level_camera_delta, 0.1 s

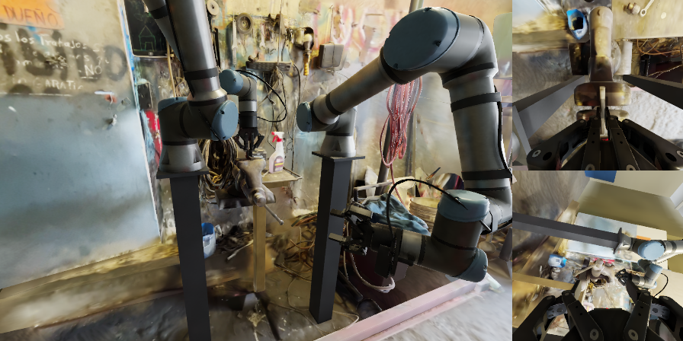R 218 335 565, -84 0 55, -11 -98 -17, 88. L -29 197 876, 3 100 -8, 96 0 29, 10. Camera 394, 0 29 96, 100 0 0

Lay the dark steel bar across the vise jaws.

R500500500500500500500 L500500500500500500493
